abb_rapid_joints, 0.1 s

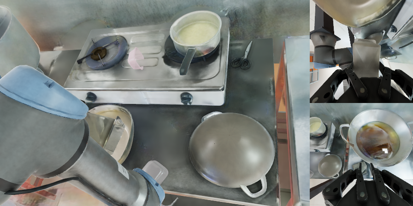R joints -72 -55 -112 -77 81 14, 377 -367 426, 46 -2 -89, 1 -100 3, 30. L joints -26 -93 -107 -133 73 4, 284 402 271, -10 -89 -44, 95 -22 22, 77. Camera 11 -23 843, 51 34 -79, 20 -94 -27
T_ROB_R: MoveAbsJ [-72.1,-54.9,-111.9,-77.3,81.1,13.8], vmax, fine, tool0;
T_ROB_R: g_MoveTo 29.9;
T_ROB_L: MoveAbsJ [-26.1,-92.7,-106.6,-133.0,72.9,4.3], vmax, fine, tool0;
T_ROB_L: g_MoveTo 77.3;

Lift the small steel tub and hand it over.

T_ROB_R: g_MoveTo 30.1;
T_ROB_L: MoveAbsJ [-21.0,-97.9,-107.0,-148.6,67.5,12.6], vmax, fine, tool0;
T_ROB_L: g_MoveTo 37.2;
